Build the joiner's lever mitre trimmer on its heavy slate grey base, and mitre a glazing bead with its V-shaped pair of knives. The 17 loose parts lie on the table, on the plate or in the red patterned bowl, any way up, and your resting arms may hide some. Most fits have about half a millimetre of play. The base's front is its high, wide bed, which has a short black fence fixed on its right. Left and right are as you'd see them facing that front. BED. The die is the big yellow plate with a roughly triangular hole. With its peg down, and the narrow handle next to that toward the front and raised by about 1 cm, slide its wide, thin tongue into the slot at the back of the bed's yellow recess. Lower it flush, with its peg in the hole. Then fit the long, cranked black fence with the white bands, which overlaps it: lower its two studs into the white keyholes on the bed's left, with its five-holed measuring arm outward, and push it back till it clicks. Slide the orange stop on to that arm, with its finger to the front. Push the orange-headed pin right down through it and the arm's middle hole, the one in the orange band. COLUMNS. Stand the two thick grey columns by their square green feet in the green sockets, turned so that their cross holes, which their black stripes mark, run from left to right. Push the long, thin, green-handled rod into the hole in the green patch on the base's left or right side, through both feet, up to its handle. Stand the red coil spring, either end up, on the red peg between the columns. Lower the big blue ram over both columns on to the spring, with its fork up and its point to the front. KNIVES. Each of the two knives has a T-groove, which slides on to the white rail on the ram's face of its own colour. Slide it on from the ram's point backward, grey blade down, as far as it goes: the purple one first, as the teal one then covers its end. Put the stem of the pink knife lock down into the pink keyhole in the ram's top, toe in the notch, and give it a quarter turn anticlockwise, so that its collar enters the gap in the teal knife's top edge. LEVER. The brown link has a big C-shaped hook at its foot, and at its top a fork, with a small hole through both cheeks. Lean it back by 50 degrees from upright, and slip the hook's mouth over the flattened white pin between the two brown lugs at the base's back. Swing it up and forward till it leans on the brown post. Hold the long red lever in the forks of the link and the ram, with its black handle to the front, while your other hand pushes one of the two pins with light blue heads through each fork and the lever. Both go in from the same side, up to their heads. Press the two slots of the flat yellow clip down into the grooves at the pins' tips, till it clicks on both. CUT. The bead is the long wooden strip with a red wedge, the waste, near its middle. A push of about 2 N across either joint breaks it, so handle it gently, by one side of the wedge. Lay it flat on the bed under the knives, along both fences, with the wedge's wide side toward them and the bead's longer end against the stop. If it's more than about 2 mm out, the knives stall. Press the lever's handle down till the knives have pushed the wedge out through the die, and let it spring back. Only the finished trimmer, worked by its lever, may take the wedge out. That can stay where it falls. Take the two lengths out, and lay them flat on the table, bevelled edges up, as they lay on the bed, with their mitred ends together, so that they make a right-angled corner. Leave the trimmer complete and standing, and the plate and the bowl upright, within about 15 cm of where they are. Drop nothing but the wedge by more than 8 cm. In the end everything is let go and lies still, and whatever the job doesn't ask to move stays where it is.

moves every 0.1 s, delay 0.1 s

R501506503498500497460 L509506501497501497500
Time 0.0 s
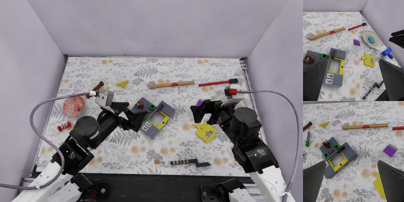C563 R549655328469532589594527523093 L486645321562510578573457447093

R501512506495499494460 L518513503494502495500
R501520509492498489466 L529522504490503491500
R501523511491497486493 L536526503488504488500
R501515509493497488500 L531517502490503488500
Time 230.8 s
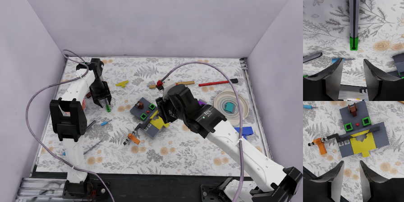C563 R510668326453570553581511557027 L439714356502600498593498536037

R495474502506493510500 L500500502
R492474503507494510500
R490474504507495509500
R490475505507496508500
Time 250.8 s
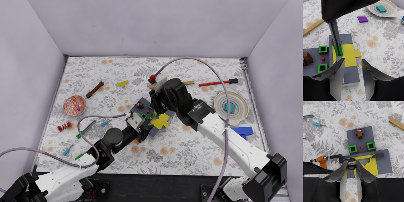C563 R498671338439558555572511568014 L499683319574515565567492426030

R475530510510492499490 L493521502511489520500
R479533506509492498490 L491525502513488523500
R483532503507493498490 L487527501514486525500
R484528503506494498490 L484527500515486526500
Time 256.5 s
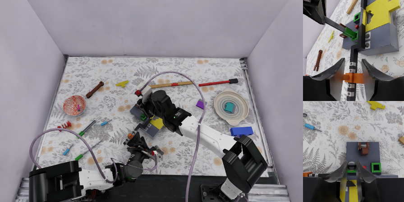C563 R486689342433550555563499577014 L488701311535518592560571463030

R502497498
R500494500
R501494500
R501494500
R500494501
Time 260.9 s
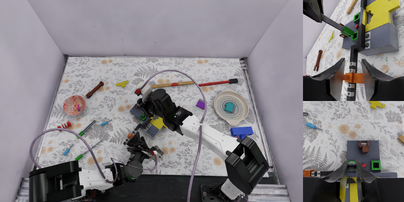C563 R487688342434552555563499577014 L488701311535518592560571463031

R500506501
R500506500
R499507500
R499507500
R500508500
R499508500
R499508500
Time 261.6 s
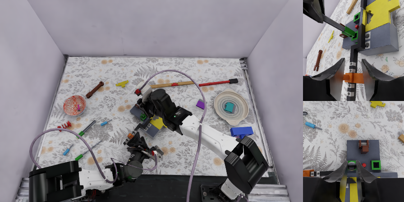C563 R487688342434552554563499577014 L488701311535518592560571463031

R500509500
R499508500
R499507500
R500507500
R500507500
R500507500
R500507499
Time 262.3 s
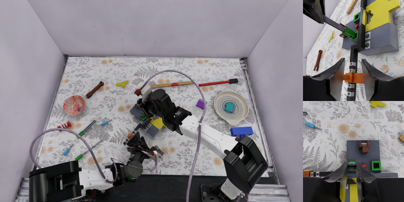C563 R487689342434552555563499577014 L488701311535518592560571463031

R500505499
R500502499
R500502500
R501502499
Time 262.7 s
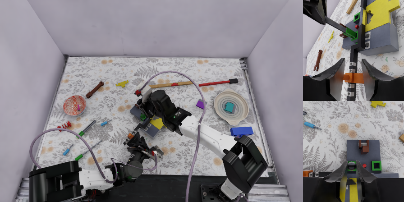C563 R487690342434552555563499577014 L488701311535518592560571463031

R501502499
R501502499
R501502499
R501502499
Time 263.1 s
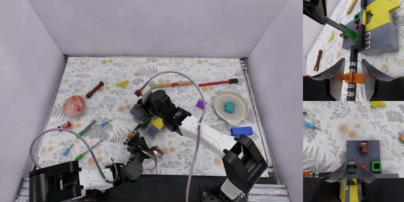C563 R486690342434551555563499577014 L488701311535518592560571463031

R501502499
R501502499
R501502499
R501502499
R501502499
R501502499
R501502499
hold
R501502499
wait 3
R500502500
R499505500
R499508500
R500511501
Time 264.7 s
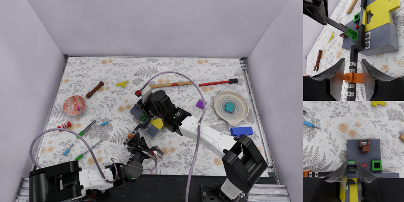C563 R487691342434552555564499577014 L488701311535518592560571463031

R500512501
R500511501
R499510500
R499509500
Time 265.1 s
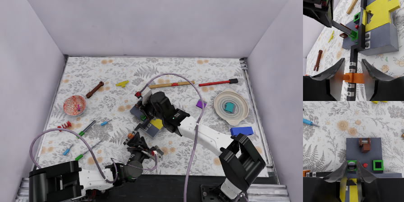C563 R487694342434552554564499577014 L488701311535518592560571463031

R499509501
R499509501
R500508500
R500507500500499500490
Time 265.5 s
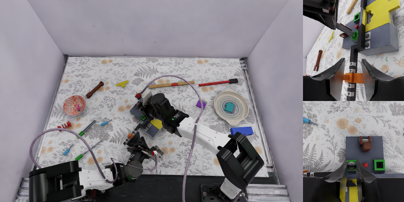C563 R487697342435553554564500577014 L488701311535518592560571463031

R500505499
R501506499499500499490
R501505499
R501505499
R501505499
R501505499
R501505499
R501505499
R501505499
R501505499
R501505499
R500500500500500500490
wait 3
R500500500500500500517
R500500500500500500517
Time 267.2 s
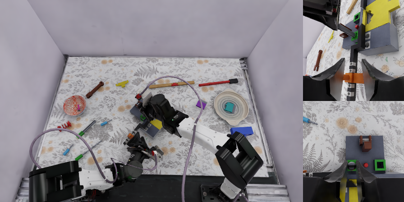C563 R487698342434552554564500577014 L488701311535518592560571463031

R500500499500500500515
R499495501
R497489502
R497488502502500502500
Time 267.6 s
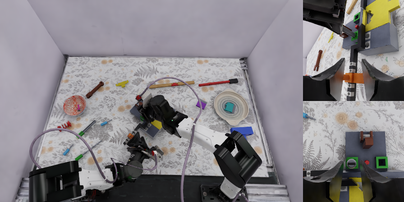C563 R488701341436555553564500577030 L488701311535518592560571463031

R497488502502500502500
R497488502502500502500
R497489503502500502500
R498489503502500502500
R498489503502500502500
R497490502
R498491501
R499493500
R500495501
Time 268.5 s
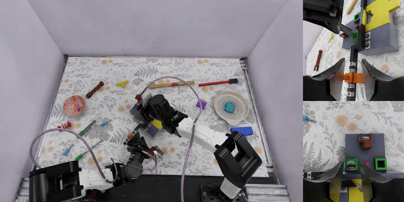C563 R487700342435554554564500577030 L488701311535518592560571463031

R500497500
hold
hold
hold
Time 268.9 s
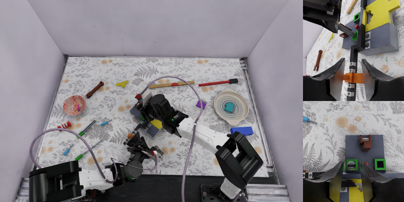C563 R487698342435553554564499577030 L488701311535518592560571463031

R504498498 L498495505498499503507
R507496496 L495490510497498506507
R511493492 L493486513495498508505
R515494488 L492485516494497509500
R519500486498500498500 L487491515491498512500
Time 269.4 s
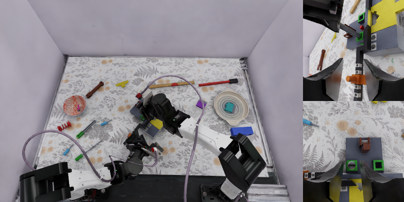C563 R487694341434550556564499577030 L486697314533520592560572463037

R521506485496500497500 L483495514489498515500
R520509487495501497500 L479497514488498516500
R519510489495501497500 L477498513487498516500
R517509493494502499500 L475500511486497516500
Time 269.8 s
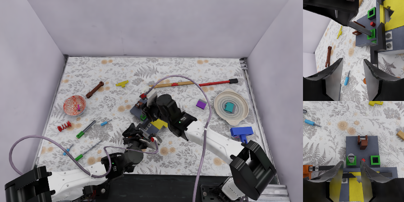C563 R491689339433548557564499576030 L482692319527529592554574461037

R515508496493503501500 L474501510486497515500
R515506499492504503500 L472501509486497515500
R514505499491505504500 L471502508485497514500
R514501500490506506500 L468502508484496513500
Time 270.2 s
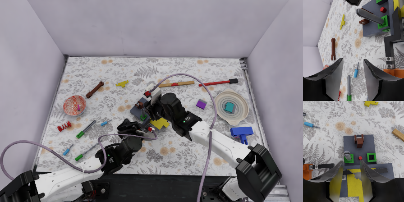C563 R495685340434547559567502574030 L474691323518541589548576455037

R515498500490506508500 L466502508483496513500
R516494502489507510500 L463504507481495512500
R516491503489507511500 L460505506479495512500
R517488503488508513500 L457509505476494511500
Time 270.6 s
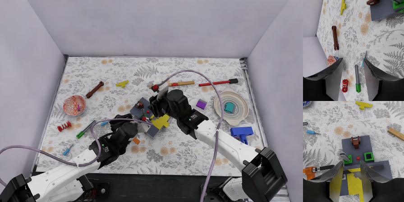C563 R499680342435544562572511568030 L464690328506555583543574448037

R517484503488508514500 L456513504474493511500
R519479504488509517500 L455520502472493510500
R521474505488510518500 L455523499470493508500
R514482502490507514500 L469518496477496505500
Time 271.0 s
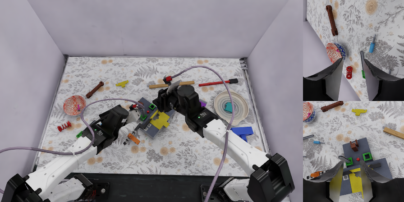C563 R505673345436539566576526559030 L450691332492570571544566439037

R511485501490505513500 L470518495478496503500
R509486500490504512500 L469519494477495501500
R507492500492503509500 L475516496481496500500
R509489501493504509500 L470518495480494499500
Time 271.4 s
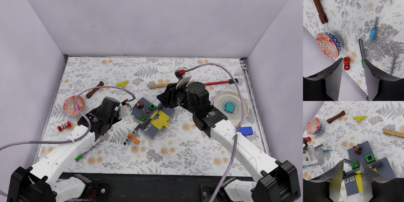C563 R510666346436534569576540551030 L439696332485582555547555431037

R507488500494503509500 L471520492479495497500
R505493500494501507500 L477516494482496497500
R506493501495502507500 L472519492481493496500
R505494501495501506500 L472521488480494494500
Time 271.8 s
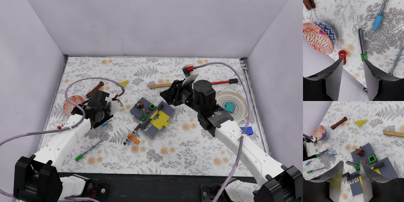C563 R513661346437531571575547546030 L429700332482590540554543428037

R503497500496501505500 L479518490483495494500
R504497500496501504500 L474520486482493492500
R504497500496501504500 L477520483482494491500
R503499500496500503500 L484516486484496491500
